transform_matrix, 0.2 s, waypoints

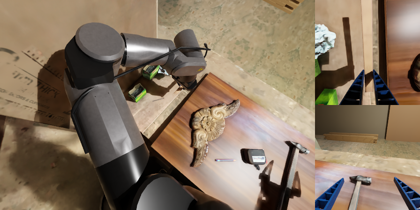R 432 -322 168, 92 24 -30, 25 -97 0, 101. L 384 346 106, 14 -1 -99, -7 -100 0, 17. Camera 86 258 726, 23 18 -96, 64 -77 0
right matrix: 0.287 0.254 0.924 0.432 0.071 -0.967 0.244 -0.322 0.955 -0.004 -0.296 0.168; gripper: 0.101
left matrix: 0.987 -0.069 0.143 0.384 -0.068 -0.998 -0.011 0.346 0.144 0.001 -0.990 0.106; gripper: 0.017

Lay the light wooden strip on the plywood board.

left matrix: 0.988 -0.051 0.144 0.405 -0.051 -0.999 -0.008 0.384 0.144 0.000 -0.990 0.061; gripper: 0.000
